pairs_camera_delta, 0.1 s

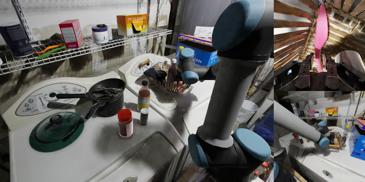R 316 -62 990, 16 49 85, -97 -8 23, 26. Camera 561, 2 -81 -59

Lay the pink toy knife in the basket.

position x=-1 y=-1 z=+0 rotation rx=+0.2 ry=-0.3 rz=+0.4 grip=+4
